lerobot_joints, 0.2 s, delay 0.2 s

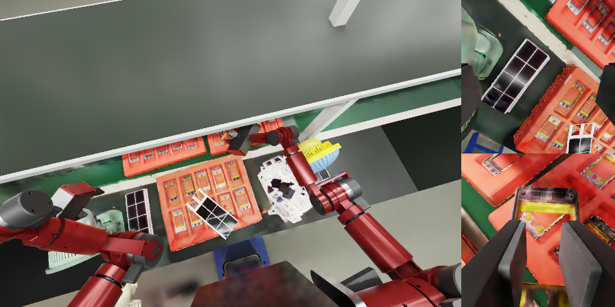R joints 155 -99 -94 -30 26 63 -43, 597 -89 113, 44 48 -76, 73 -68 -1, 21. L joints -138 -113 88 -113 36 142 -23, 419 430 299, 27 1 -96, 64 -75 17, 78. Camera 275 -8 904, 30 -8 -95, -25 -97 0
{"right_j1.pos": 154.6, "right_j2.pos": -99.1, "right_j3.pos": -94.0, "right_j4.pos": -29.6, "right_j5.pos": 26.4, "right_j6.pos": 63.0, "right_j7.pos": -42.8, "right_grip.pos": 27, "left_j1.pos": -138.0, "left_j2.pos": -113.5, "left_j3.pos": 88.5, "left_j4.pos": -113.4, "left_j5.pos": 36.4, "left_j6.pos": 142.0, "left_j7.pos": -22.7, "left_grip.pos": 100}

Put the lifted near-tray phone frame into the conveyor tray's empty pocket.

{"right_j1.pos": 154.7, "right_j2.pos": -99.9, "right_j3.pos": -92.8, "right_j4.pos": -25.7, "right_j5.pos": 12.8, "right_j6.pos": 56.1, "right_j7.pos": -23.5, "right_grip.pos": 36, "left_j1.pos": -138.0, "left_j2.pos": -113.5, "left_j3.pos": 88.5, "left_j4.pos": -113.4, "left_j5.pos": 36.4, "left_j6.pos": 142.0, "left_j7.pos": -22.7, "left_grip.pos": 100}
